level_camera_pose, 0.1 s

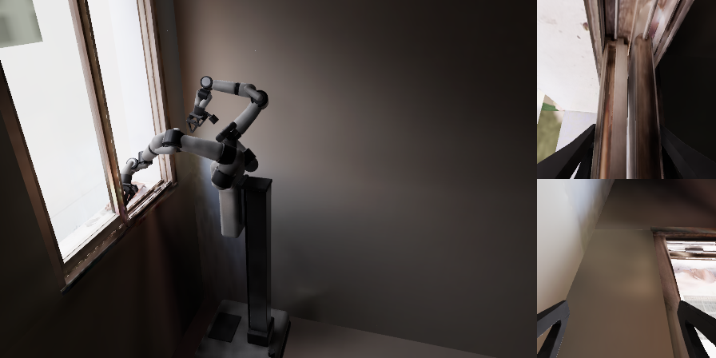R -394 675 1933, -29 95 12, -27 5 -96, 89. L -678 881 1480, -11 77 -63, 99 1 -16, 49. Camera 1017, 0 45 89, 100 0 0
R401669733471595512473505404089 L330720620489577437599501484049

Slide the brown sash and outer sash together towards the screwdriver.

L332720626488578438598500481027
